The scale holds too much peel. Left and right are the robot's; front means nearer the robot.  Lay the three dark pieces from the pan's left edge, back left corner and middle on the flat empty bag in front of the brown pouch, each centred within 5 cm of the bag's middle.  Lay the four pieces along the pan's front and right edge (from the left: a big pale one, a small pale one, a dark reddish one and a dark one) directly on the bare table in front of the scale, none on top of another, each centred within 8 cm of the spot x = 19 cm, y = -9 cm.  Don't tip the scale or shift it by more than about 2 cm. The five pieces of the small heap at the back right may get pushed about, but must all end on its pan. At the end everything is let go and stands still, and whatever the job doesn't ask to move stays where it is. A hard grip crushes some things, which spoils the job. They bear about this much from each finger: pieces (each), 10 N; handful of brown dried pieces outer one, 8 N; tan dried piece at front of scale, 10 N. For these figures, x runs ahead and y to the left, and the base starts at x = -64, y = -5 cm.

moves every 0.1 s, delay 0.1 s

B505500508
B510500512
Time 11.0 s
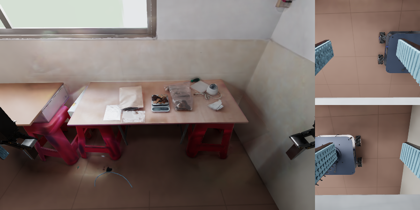C542 R606603308497600500600503499086 L389616314499600497600501502085 E500543

B514500515
B517501518
B518501519
B518501519
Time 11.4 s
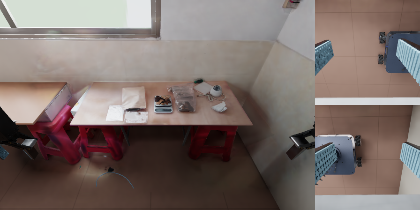C541 R608598305497600499600503500086 L390612311499600497600501502085 E500543

B519501520
B519502520
B519502520
B519502519
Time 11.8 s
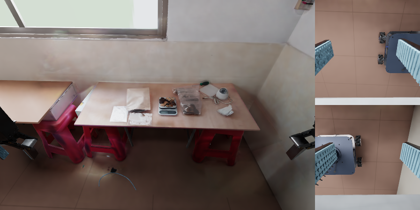C542 R610605309497600500600503500086 L393619315499600497600501502085 E500543

B518502519
B518502519
B518502519
B518502520
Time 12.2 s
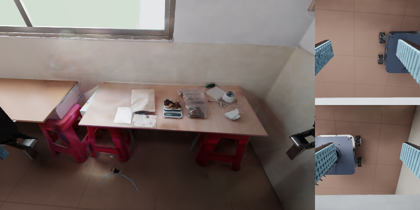C541 R610603305497600500600503499086 L393617312499600497600501502085 E500543

B518502520
B518502520
B519502519
B519502519
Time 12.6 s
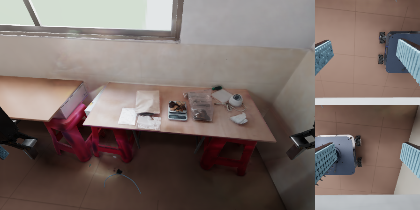C542 R605602307497600500600503499086 L388616315499600497600501501085 E500543

B519502519
B519502519
B518502520
B518502520
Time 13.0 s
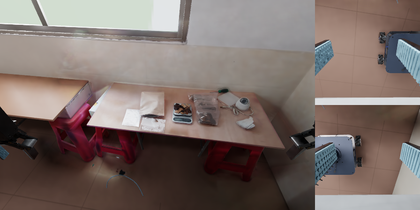C541 R604601309497600500600503499086 L387614318499600497600501501085 E500543

B518502520
B518502520
B519502519
B519501519
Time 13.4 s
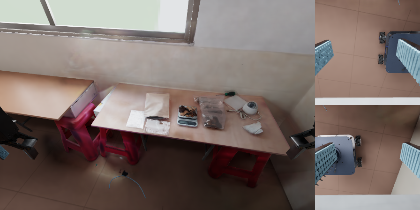C541 R606604309497600500600503500086 L389617315499600497600501502085 E500543

B519501519
B519501520
B518502520
B518502520
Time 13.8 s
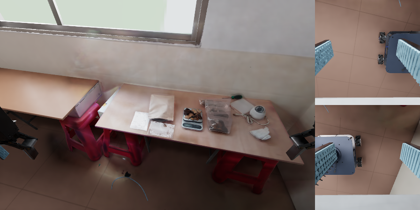C542 R610603307497600500600503500086 L393616313499600497600501502085 E500543

B518502519
B518502519
B519502519
B519502519
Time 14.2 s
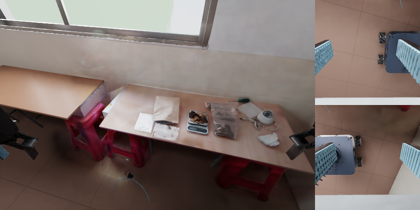C541 R607599310497600500600503499086 L389612317499600497600501502085 E500543

B519502519
B519502520
B518501520
B518501519
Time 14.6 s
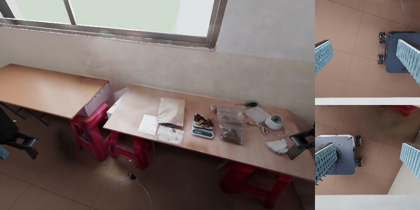C542 R606605306497600500600503500086 L388618310499600497600501503085 E500543

B518501520
B519502519
B519502519
B519502520
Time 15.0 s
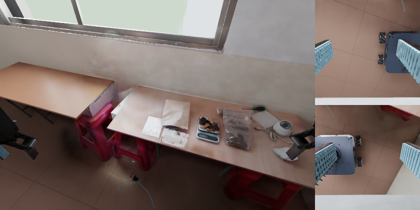C541 R602603305497600500600503498086 L385617314499600497600501501085 E500543

B519502520
B519502520
B519502519
B519501519
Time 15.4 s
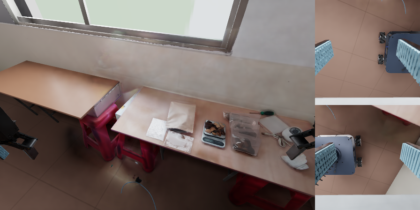C541 R602603306497600500600503499086 L385616314499600497600501501085 E500543

B518501519
B518501519
B518502520
B519502520
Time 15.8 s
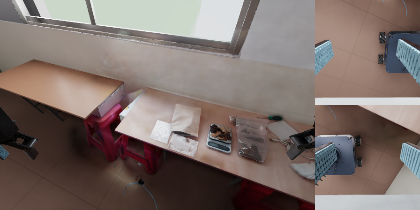C541 R606602307497600500600503498086 L389616316499600497600501501085 E500543

B519502520
B519501519
B519501519
B518501519
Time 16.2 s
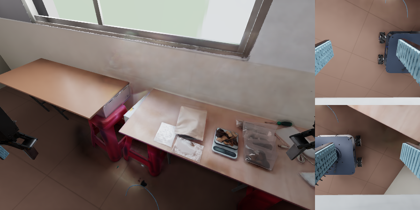C541 R604604305497600500600503499086 L387617311499600497600501502085 E500543

B518501519
B518502520
B514501514
B509501509
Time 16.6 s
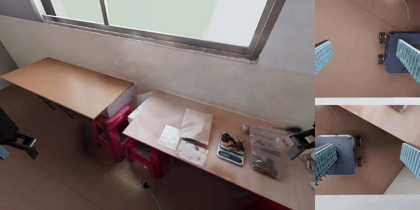C541 R607601308497600500600503499086 L390614315499600497600501502085 E500543

hold
hold
hold
hold
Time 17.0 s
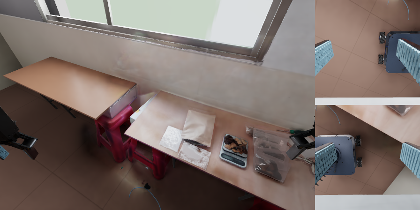C541 R608602304497600500600503498086 L390615313499600497600501501085 E500543

hold
R500503506500499500500
R501510523501496499500
R502521544501492499500
R502535561502489498500
R501551571502485496500
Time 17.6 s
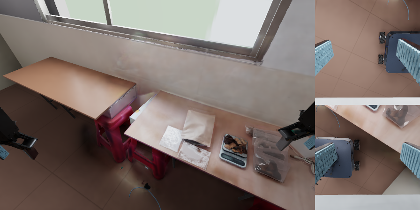C541 R608608319498600502600502507086 L390615313499600497600501501085 E500543

R500565574502482495500
R499577570501481494500
R496584560501479493500
R493585547501479493500
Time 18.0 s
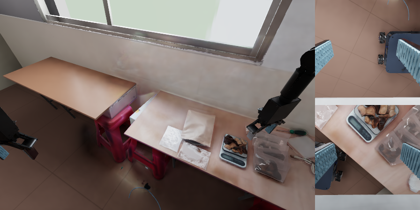C541 R609632347504600505595495531086 L390615313499600497600501501085 E500543

R492577533500482494500
R492561520499485496500
R494538509499491497500
R497515502500497499500
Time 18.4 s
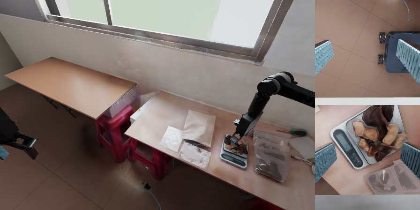C541 R606664363510599508582487556086 L390615313499600497600501501085 E500543

R499503500
hold
hold
hold
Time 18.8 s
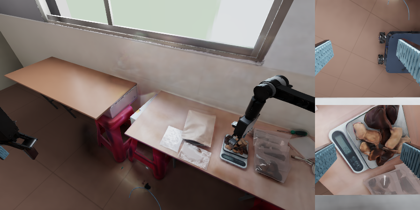C541 R606668363511599508580486558086 L390615313499600497600501501085 E500543

R499503503500500500483
R499505505500500500483
R499505505499500500488
R499505505
R499504505
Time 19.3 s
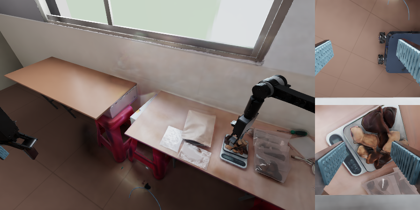C541 R606669366511599508580486558065 L390615313499600497600501501085 E500543

R499505502
R500506500
R500505500
R500504500
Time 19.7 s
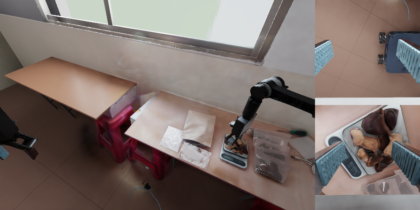C541 R605671367511599508580487558066 L390615313499600497600501501085 E500543

R500504500
R500504500
R500504500
R500503500
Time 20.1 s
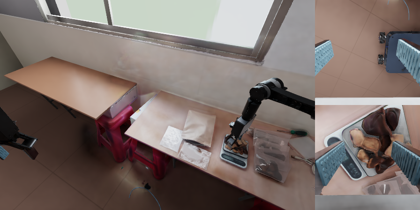C541 R605673367511599508580487558066 L390615313499600497600501501085 E500543

R500503500
R500503500
R500503500
R500502500
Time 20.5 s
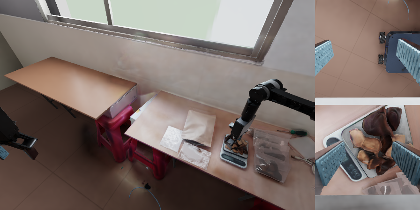C541 R605674367511599508580487558066 L390615313499600497600501501085 E500543

R500502499
R500503500
R500503500
R500503500
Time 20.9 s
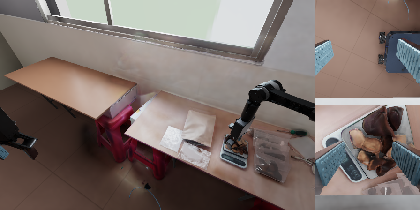C541 R605675367511599508580487558066 L390615313499600497600501501085 E500543

R500502500
R500502500
R500502500
hold
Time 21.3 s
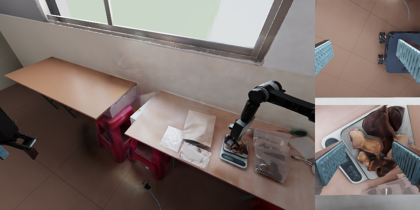C541 R605676367511599508580487558066 L390615313499600497600501501085 E500543

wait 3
R500506500
R499512500
R499514499
R500512499500501500500
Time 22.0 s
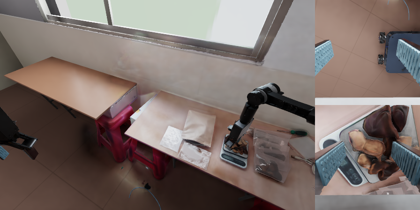C541 R605679367511599508580487558066 L390615313499600497600501501085 E500543

R500511499
R500506499500500500491
R500502499500500500491
R500500500500500500492
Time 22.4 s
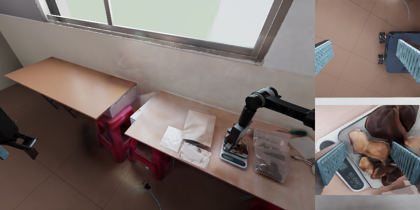C541 R605683366511599507581487558065 L390615313499600497600501501085 E500543

hold
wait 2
R500494501
R501488501
R500487500
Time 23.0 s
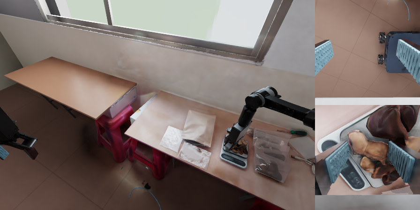C541 R605683366511599507580487558056 L390615313499600497600501501085 E500543

R500486500
R500486499
R500486500
R500490500
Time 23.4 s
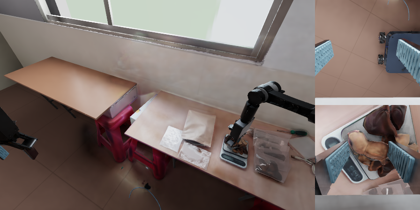C541 R605676366512599507580486558056 L390615313499600497600501501085 E500543

R500496500
hold
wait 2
R500501497500498500500
R498506488500492500500
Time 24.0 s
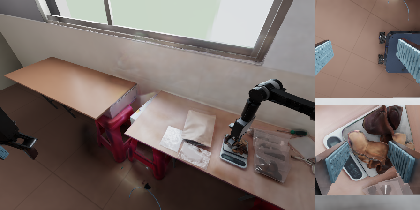C541 R605674366511599507580486558056 L390615313499600497600501501085 E500543

R497510477500485499500
R496513467500480499500
R493513460500477500500
R490512455499476500500
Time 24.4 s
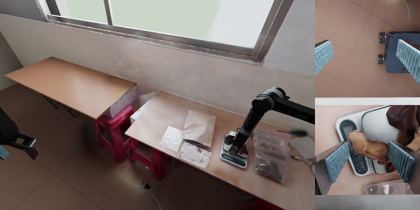C541 R602678355509599510563486577056 L390615313499600497600501501085 E500543

R488509454500476500500
R487505457500479500500
R489503466500484500500
R493501480500490501500
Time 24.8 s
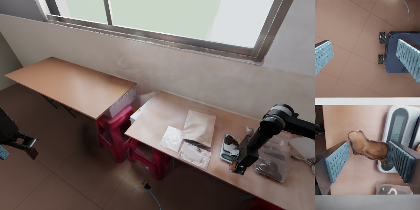C541 R597681338506599512536486592056 L390615313499600497600501501085 E500543

R498501492500497501500
hold
hold
hold
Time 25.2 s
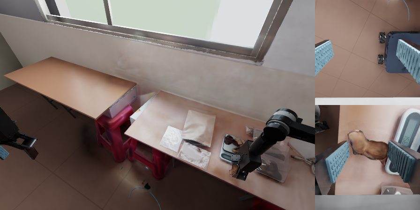C541 R596681333504599513528486595056 L390615313499600497600501501085 E500543

hold
R501506500
R500512500
R500514500
R500513499
R500512499
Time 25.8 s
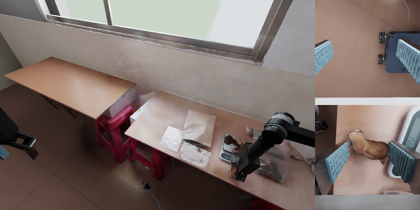C541 R596685333504599513528486595056 L390615313499600497600501501085 E500543

R500512500
R500510500
R500505500500501500510
R500501500500501500510
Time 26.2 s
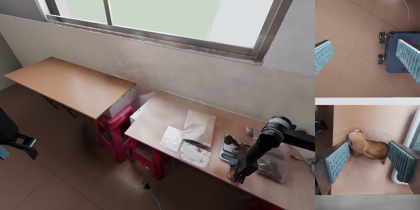C541 R596690333504599513528486595056 L390615313499600497600501501085 E500543

R500500500500500500508
hold
hold
hold
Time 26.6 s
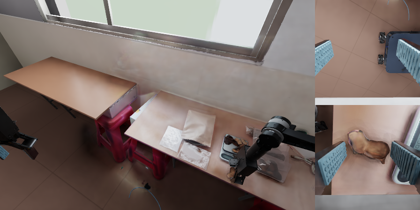C541 R596690333504599513529486595064 L390615313499600497600501501085 E500543

hold
R500494500
R500488500
R500486500
R500486500500500500476
R500487500500500500476
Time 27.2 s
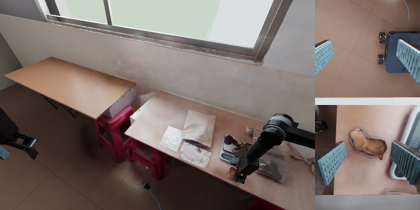C541 R596686333504599513529487595060 L390615313499600497600501501085 E500543

R500487500500500500484
R500492500
R500498501500500500505
hold
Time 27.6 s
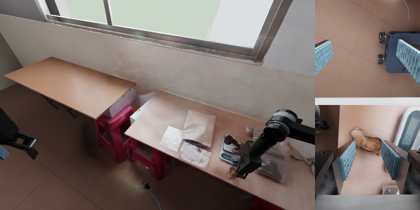C541 R596682333504599513529487595038 L390615313499600497600501501085 E500543

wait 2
R502500502500499499500
R507500509499497499500
R512499517497495499500
R515498525496494498500
